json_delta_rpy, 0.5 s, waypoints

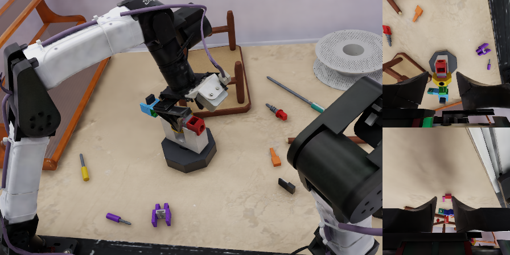R 143 -428 24, 2 -1 -100, -71 70 -3, 41. L 277 -33 154, -18 -31 -93, -85 53 -1, 77. Camera -250 -196 701, 65 21 -73, 14 -98 -16

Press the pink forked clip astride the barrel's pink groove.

{"right": {"position": {"x": -6.0, "y": 7.1, "z": -8.1}, "rotation": {"roll": 1.5, "pitch": 1.1, "yaw": 0.4}}, "left": {"position": {"x": 3.5, "y": -1.7, "z": -16.0}, "rotation": {"roll": 1.9, "pitch": 1.0, "yaw": 1.1}}}
